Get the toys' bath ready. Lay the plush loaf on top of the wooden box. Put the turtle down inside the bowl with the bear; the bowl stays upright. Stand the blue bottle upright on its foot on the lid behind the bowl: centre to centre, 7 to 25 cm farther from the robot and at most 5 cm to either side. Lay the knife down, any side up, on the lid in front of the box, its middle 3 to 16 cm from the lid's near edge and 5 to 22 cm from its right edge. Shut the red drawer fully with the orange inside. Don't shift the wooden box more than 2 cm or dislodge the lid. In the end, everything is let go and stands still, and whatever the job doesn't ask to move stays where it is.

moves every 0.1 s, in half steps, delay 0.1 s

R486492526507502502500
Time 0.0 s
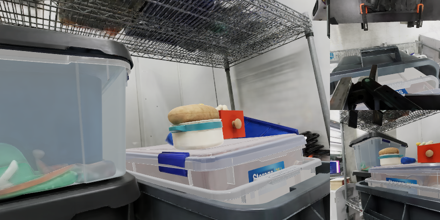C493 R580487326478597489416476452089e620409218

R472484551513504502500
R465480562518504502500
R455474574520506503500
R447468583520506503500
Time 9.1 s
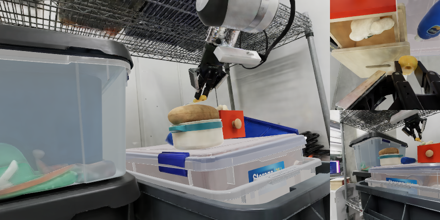C493 R532472412472574561409500458026e589415264

R497498503
R499498504
R499498504
R499498504
R499498504
R497498503
R507480495501490502490
R517460488501480502490
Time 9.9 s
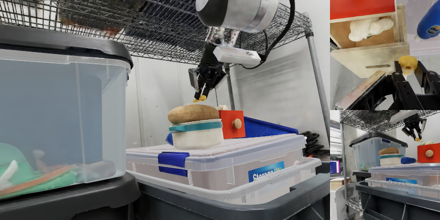C493 R532472412472574561409500458026e590415264

R533460475501466502490
R546468462501454502490
R551484454501448504490
R550500445501444504490
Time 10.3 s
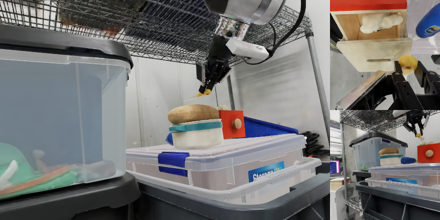C493 R536467410463574557416500446026e593414262

R549512442501442504490
R546516440501442504490
R545518443503442503490
R546518445506444504490
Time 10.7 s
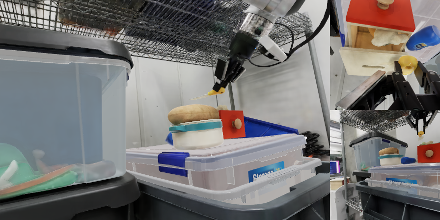C493 R545469404449574544434499425026e598412259

R547520449506444504490
R551522452504444505490
R554526457505444507490
R557528464505444507490
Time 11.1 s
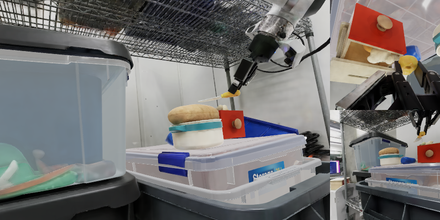C493 R554474396440575528456499410026e601412259

R557532475505444509490
R557536486505444509490
R554540495505444509490
R555546504505444509490
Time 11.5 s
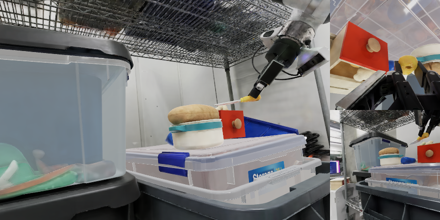C493 R564480388434575510482498402026e604413263

R557550509505444507490
R560556512507444506490
R561562516506446504490
R557562517506448504490
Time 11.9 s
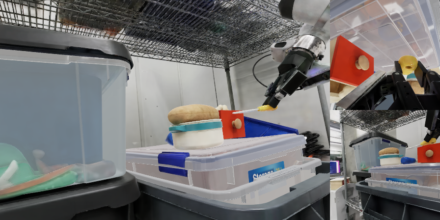C493 R573488386433573492509498400026e605418273

R545550520504458505490
R535544519504466505490
R525538521506474504490
R520532518506478504490
